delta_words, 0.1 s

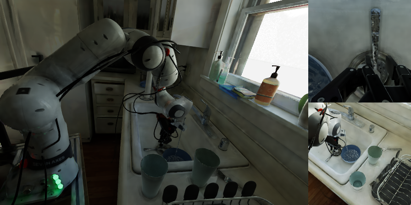R 120 616 702, -33 94 -7, -23 -1 97, 29. Camera 490, 5 42 90, 99 -12 0

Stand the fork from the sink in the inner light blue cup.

R right 1 down 2 near 2 open 1
